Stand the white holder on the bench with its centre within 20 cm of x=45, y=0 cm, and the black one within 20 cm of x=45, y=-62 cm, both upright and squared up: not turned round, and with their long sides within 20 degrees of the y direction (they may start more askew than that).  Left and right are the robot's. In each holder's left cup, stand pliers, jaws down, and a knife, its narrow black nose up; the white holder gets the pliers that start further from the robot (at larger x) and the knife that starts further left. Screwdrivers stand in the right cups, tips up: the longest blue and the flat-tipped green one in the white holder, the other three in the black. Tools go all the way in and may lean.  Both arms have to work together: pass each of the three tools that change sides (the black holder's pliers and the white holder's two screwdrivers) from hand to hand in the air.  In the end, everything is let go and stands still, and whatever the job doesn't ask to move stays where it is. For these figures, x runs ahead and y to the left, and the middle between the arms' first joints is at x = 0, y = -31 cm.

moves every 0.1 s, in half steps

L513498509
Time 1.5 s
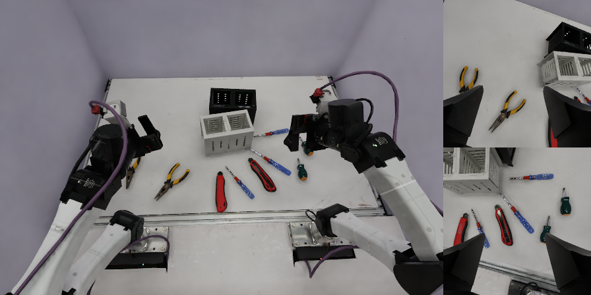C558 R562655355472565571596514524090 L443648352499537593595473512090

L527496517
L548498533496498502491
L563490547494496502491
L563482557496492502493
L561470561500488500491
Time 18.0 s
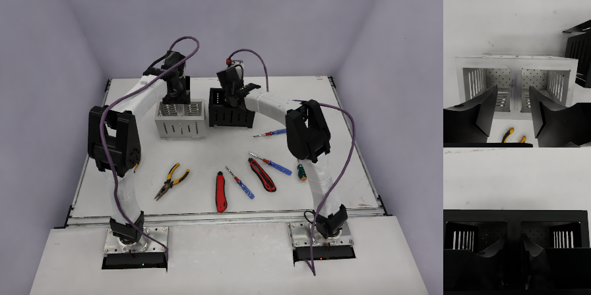C558 R513687429502558581600499498019 L461676411497580560600501503046

R504506506502502500482 L497432488506500498500
R504506506502502500482 L498438492508500498500
R504506506502502500482 L498438494510500497500
R504490504 L500440496512500497500
R502476504 L500440498512500495500
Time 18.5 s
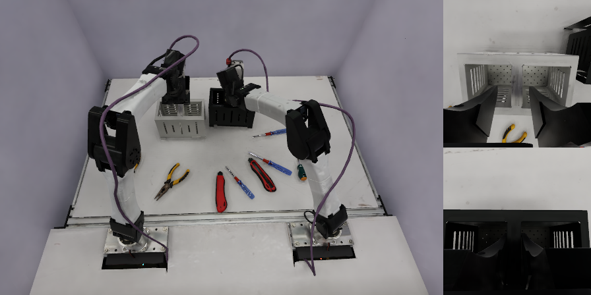C558 R513687429502558581600499498019 L460675409497581558600502503046

R504446504 L500440498512500495500
R506416504 L500440498512500495500
R508402506 L500440498512500495500
R525384517510500501490 L500440498512500497500
R540370530520500505490 L500442500512500497500
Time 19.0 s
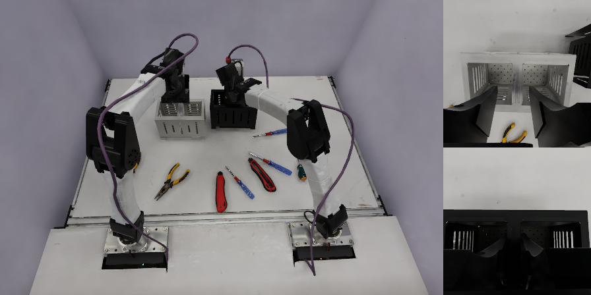C558 R515685426504564577600495499019 L460672409497580560600501503046

R536370536525500509490 L500456502508500498500
R561370545529498508490 L500476502
R554370541531500508490 L500490500
R571372544535498508490 L500494498
R550370541535498508490 L500492500
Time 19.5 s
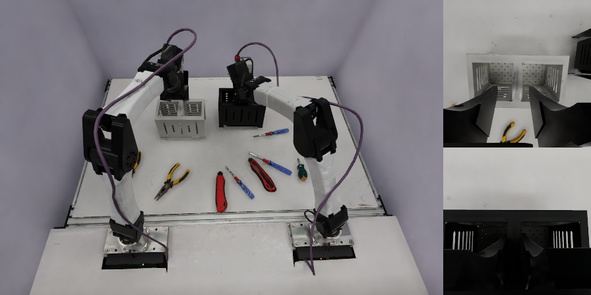C558 R524686429504564576600494499020 L460669409497579562600501503046

R553372545539496510490 L500492502
R563370553537496510490 L500492502
R549370547537496510490 L502494502
R565370554535496510490 L500494502
R547368547536498508490 L500496502
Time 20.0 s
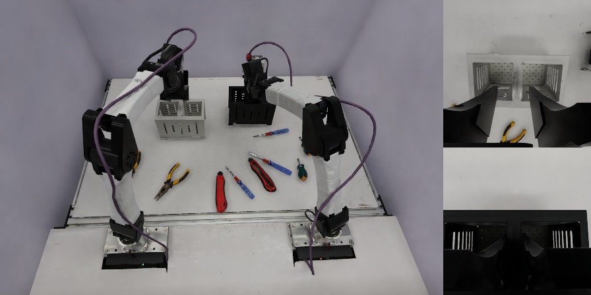C558 R535686433503563577600495501020 L460668409497579562600501503046

R553368547535494510490 L502494502
R536368542535496508490 L502494502
R524368539535496508490 L500494502
R542372544535496508490 L502494502
R559378551535494508490 L500494502
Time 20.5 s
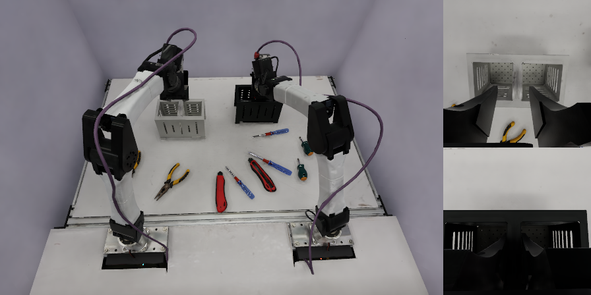C558 R541686435501564577600495502020 L460668409497579562600501503046

R573382554533494508490 L500494502
R565380550532498506490 L500494502
R555406545528498504490 L502494502
R534428538524496507490 L502494502
R518434535522492507490 L500494502
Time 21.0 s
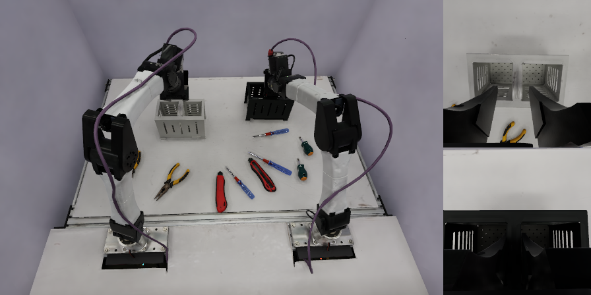C558 R553687439500563577600498502020 L460668409497579562600501503046

R508450530520494505490 L500496502
R504464528518494505490 L500496502
R503474526516496503490 L500496502
R503480524514498503490 L500496502
R505486522512498503490 L502496502
